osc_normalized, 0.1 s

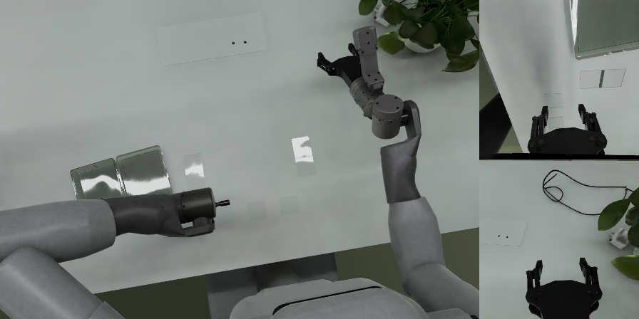R 574 -217 114, 81 13 -58, 14 -99 -2, 72. L 246 152 78, -1 -3 -100, 100 1 -1, 59. Camera 220 83 1131, 13 -2 -99, -16 -99 0

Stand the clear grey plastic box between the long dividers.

[0.000, 0.000, 0.000, 0.000, 0.000, 0.000, -1.00, 0.092, 0.126, 0.033, -0.023, -0.010, 0.014, -0.64]
